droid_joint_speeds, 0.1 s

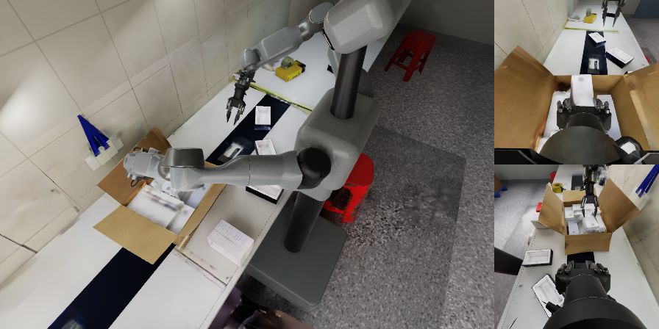R joints 61 50 -113 91 74 -10 -47, 498 -75 266, 0 56 -83, 100 0 0, 41. L joints 136 50 -63 -60 -72 -11 56, 576 259 176, 7 -59 -80, -99 -14 2, 72. Camera -89 692 1163, 33 -51 -79, -84 -54 0

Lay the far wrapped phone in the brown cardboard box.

[0.00, 0.00, 0.00, 0.00, 0.00, 0.00, 0.00, 0.55, 0.30, 0.07, 0.05, 0.59, -0.06, -0.41, 0.34, 0.35]
